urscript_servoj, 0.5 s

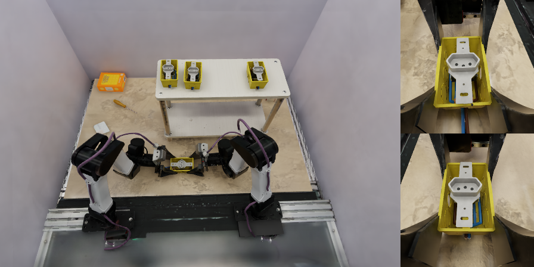R joints 29 113 20 73 -58 -17, 217 -28 34, 3 98 -18, 100 -3 -1, 62. L joints -25 112 24 60 66 25, 219 35 31, -7 -98 -18, -100 7 1, 60. Camera -166 -26 983, 50 -6 -87, -7 -100 3
servoj([0.4998, 1.9738, 0.3567, 1.2770, -1.0154, -0.2902]) # right
rq_move(72) # right
servoj([-0.4381, 1.9535, 0.4276, 1.0429, 1.1592, 0.4451]) # left
rq_move(77) # left

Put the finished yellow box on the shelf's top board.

servoj([0.4973, 1.9829, 0.3541, 1.2859, -1.0187, -0.2851]) # right
rq_move(90) # right
rq_move(197) # left
